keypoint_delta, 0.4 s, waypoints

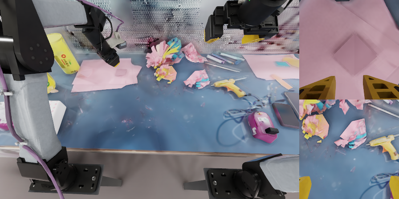R 218 182 341, 3 88 48, 100 -1 -5, 87. L -183 381 505, 21 95 22, 67 2 -74, 27. Camera 461, -1 81 59, 100 2 0

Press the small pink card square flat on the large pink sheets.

R501495493491501496500501502 L508513505511498495506500502
